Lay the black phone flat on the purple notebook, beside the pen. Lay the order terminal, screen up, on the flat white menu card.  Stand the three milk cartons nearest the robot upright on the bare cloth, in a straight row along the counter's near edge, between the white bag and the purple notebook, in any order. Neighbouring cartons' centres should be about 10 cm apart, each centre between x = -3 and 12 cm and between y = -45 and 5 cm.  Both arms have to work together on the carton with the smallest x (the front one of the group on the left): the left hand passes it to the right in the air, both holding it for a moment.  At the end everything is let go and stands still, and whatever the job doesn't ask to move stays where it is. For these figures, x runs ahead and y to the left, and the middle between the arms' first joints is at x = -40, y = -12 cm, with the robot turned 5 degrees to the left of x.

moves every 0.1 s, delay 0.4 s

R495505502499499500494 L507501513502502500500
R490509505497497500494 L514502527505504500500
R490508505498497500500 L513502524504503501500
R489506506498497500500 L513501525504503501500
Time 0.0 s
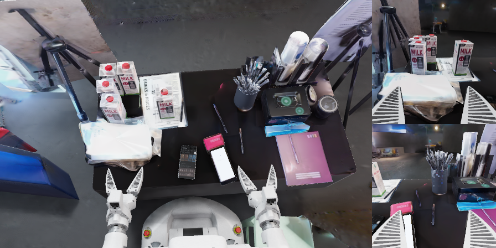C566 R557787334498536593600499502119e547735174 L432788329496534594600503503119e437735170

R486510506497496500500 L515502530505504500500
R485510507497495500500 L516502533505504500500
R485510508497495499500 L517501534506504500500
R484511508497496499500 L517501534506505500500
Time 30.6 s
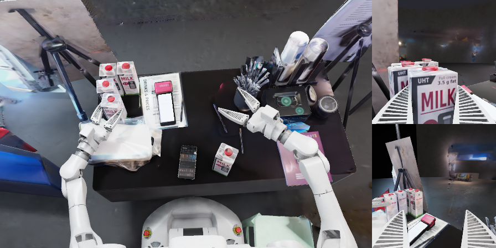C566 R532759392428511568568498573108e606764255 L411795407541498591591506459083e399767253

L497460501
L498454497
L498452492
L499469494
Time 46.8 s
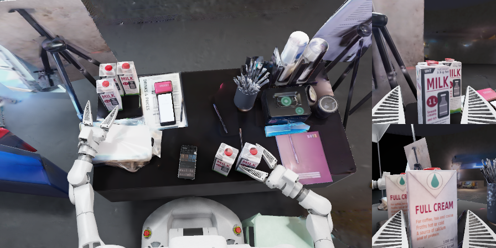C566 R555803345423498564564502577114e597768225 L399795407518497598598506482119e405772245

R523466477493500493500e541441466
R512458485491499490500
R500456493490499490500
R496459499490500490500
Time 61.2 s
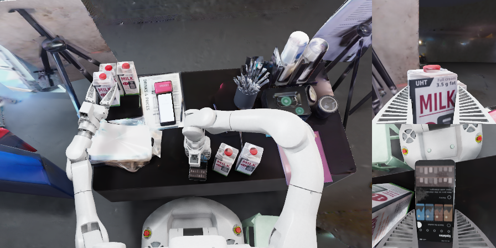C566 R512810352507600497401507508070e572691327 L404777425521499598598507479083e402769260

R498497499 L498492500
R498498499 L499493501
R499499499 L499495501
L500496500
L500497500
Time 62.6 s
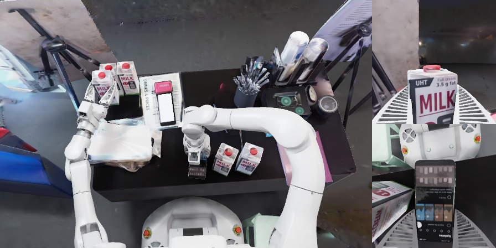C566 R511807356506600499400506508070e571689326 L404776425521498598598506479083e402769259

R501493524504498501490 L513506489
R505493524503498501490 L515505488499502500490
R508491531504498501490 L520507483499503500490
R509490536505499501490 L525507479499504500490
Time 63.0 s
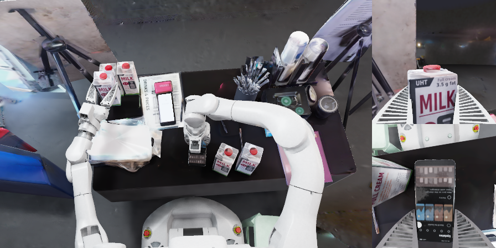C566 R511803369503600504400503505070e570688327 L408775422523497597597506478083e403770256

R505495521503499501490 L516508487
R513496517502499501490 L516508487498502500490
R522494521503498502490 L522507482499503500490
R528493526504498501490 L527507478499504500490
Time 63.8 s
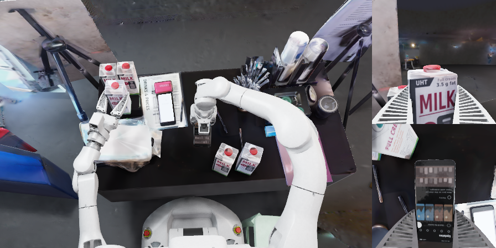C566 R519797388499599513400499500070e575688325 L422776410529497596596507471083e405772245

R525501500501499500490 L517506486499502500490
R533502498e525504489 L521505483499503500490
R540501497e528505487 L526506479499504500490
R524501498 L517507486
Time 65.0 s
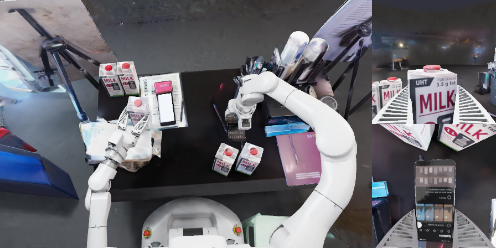C566 R555795390498599515400498497070e597688316 L445777392539496592592506461083e409773229

R526501497e513509490 L517504486499503500490
R533504495500499500490 L521504482500503500490
R539504495 L526505478500503500490
R524503497 L517505485
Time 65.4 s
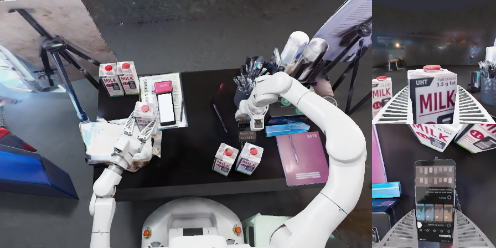C566 R566795390498599515400499495070e602689312 L453779386542496591591506458083e410772224

R525502496499500500490 L516504486499502500490
R532503494 L521504483500503501490
R539504493 L526504479500504500490
R524503496 L517504486
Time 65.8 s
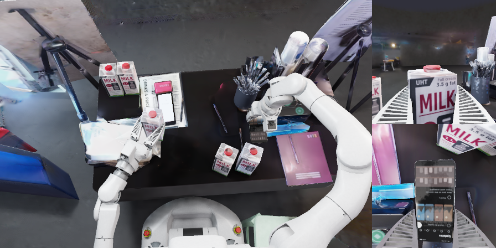C566 R578796389498599515400499494070e607692308 L460779380545496589589506455083e411772220

R523504495499499500490 L517504485499503500490
R530506492498499499490 L522504481499503501490
R536508489 L526504478500504500490
R522506492 L517504486
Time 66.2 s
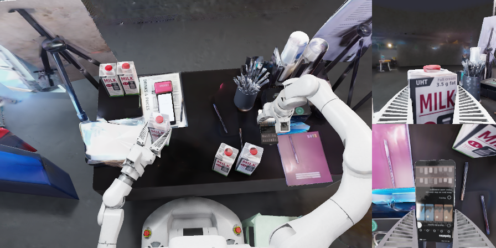C566 R589797387499599514400499494070e610693305 L467780374548496588588506452083e412771217

R522508491498500500490 L516504486500502500490
R528510488497499499490 L522505482499503501490
R534513484497499498490 L526504478499503500490
R520509489 L516504486
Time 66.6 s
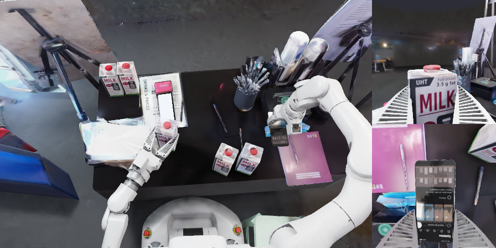C566 R600798384499599513400500493070e613695302 L475780368552495586586506449082e413770213

R519510488498501500490 L516504486499502500490
R525513484497500499490 L521503482500503500490
R531516481496500498490e503500495 L526503478500504500490
R519512486497500499490e501496498 L516504486
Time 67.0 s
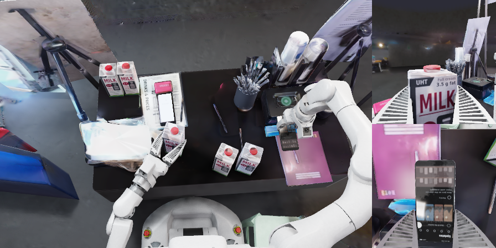C566 R611801380501600510400502491070e614697300 L482781362554496584584506446082e415769210

R519507492499500498490 L516504486500502500490
R524511489498500498490 L522505482500503500490
R531517481496500498490 L526507479499504500490
R520512485497500499490 L516506487
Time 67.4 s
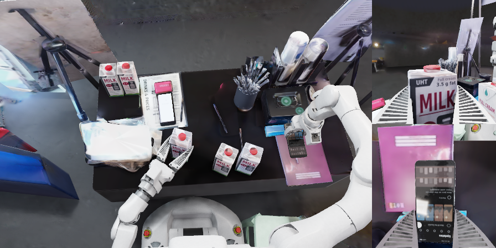C566 R620807374502600505400503491070e616698298 L489782356557496582582506443082e416768207

R519515485497501499490 L516509489
R524521484497500498490e500501500 L521513487500501500490
R527524483497500498490e500502500 L523517485499502500490
R517511495 L515514490
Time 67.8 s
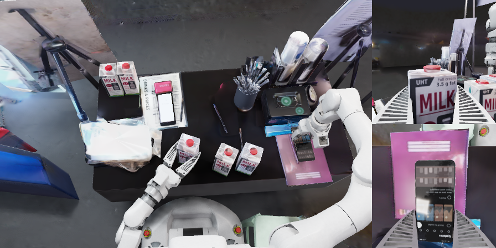C566 R628810370504600503401505490070e617699297 L497783351560496580580506440082e417767205

R512513498499500499490 L512513493
R511518496 L511514495
R511519495 L511515495
R510516495 L509511497
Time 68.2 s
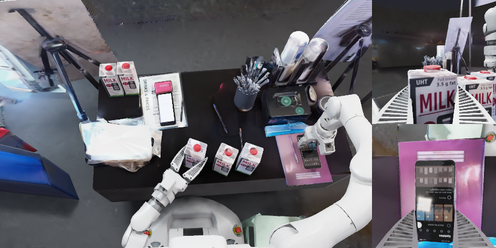C566 R636816366506600500401506490070e617700296 L504787347561496579579506439082e419768205

R509513495 L509509497
R508511496 L508508497
R506510496 L507507497
R506509497 L506506497
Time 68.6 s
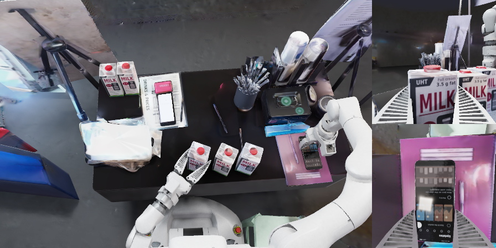C566 R639822365506600499401506491070e616702297 L507791346561496579579506439082e421769205

R506508497 L506506497
R506507496 L507506497
R506508496 L507506497
R506506497e498498503 L505504498
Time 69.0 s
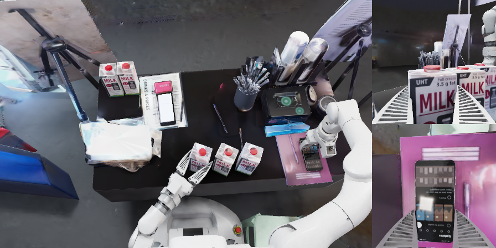C566 R640825365506600499401506491070e616704298 L508793345561496579579506439082e422769205

R505504497e498497503 L504503498
R501499503 L504502498
L504502498
L504503498
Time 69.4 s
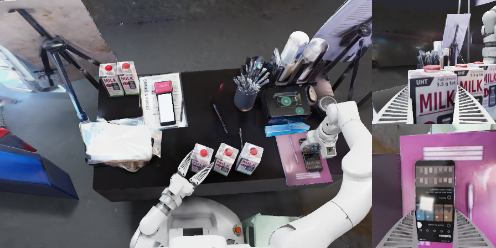C566 R642828363506600498401506491070e616704298 L509795345561496579579506439082e422770206

L504503498
L502502498
L502501499
hold
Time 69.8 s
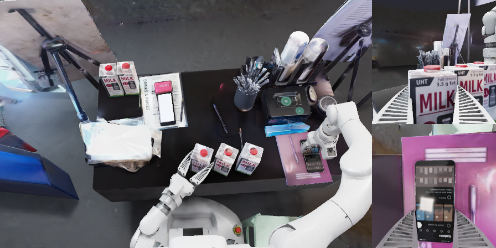C566 R642827364506600498401506490070e616704298 L510795345561496579579506439082e422770206

hold
hold
hold
R500500500500500500521 L500501500500501500521
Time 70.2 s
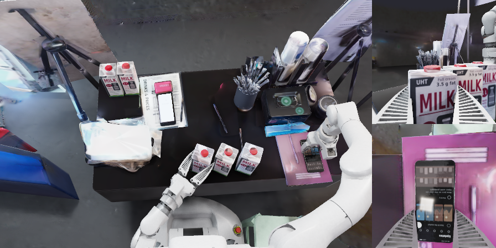C566 R642828364506600498401506490070e616704298 L510795345561496579579506439082e422770206

R500500500500500500521 L500501500500501500521
R500500500500500500520 L499501500500500500520
L499504499500500500505
L499503499
L500504500
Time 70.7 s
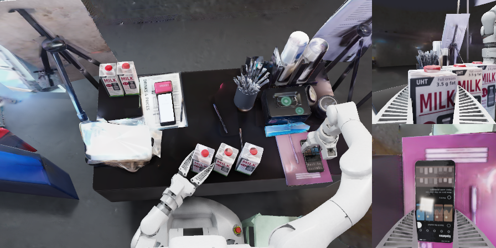C566 R643828364507600498401506490085e616704298 L510794345561495579579506439098e422770206

L500503500
R499488500 L489501489
R498477500 L479499479
R499481500 L485498482
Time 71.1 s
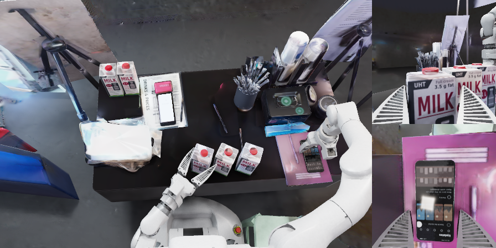C566 R643828364507600498401506490088e616703298 L510794345561495579579506439101e422769205

R500480499 L486493482
R499476497 L480488480
R499475498 L481488478
R501485499 L490494485
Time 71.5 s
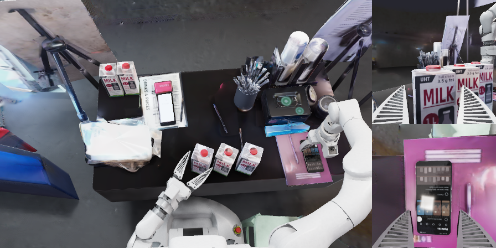C566 R641822365506600499401506490088e616700297 L505795339561495579579506439101e419766201

R500478498 L489481487
R499466497 L482464485
R499475500e499483499 L490476487
R500491500e499490501 L499494493
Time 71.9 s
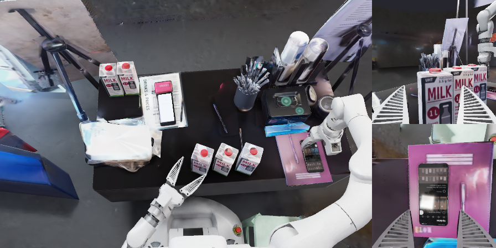C566 R641814365506600499401506490088e617696296 L499791333561495579579506439101e415759195

R497497503 L500501498
R497499501
hold
hold
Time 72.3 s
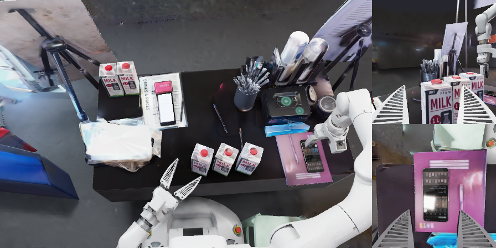C566 R641805363507600498401507490088e617692295 L494782329561495579579506439101e412753190

hold
hold
hold
hold
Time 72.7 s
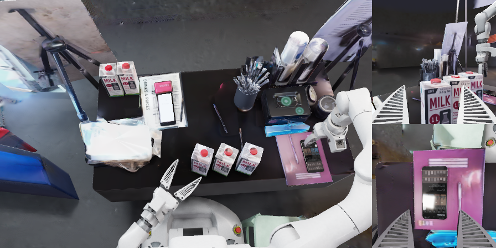C566 R641805364507600499401506490088e617691295 L494782329561495579579506439101e412753190

hold
hold
hold
hold
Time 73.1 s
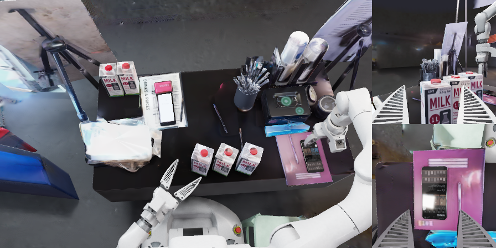C566 R641805364507600499401506490088e617691295 L494782329561495579579506439101e412752190

hold
hold
hold
hold
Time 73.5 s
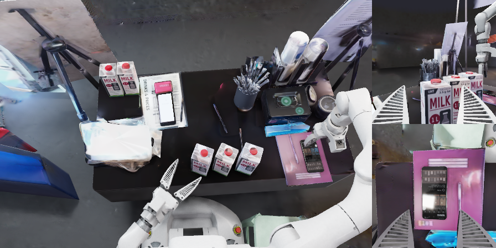C566 R641805364507600499401506490088e617691295 L494782329561495579579506439101e412752190

done
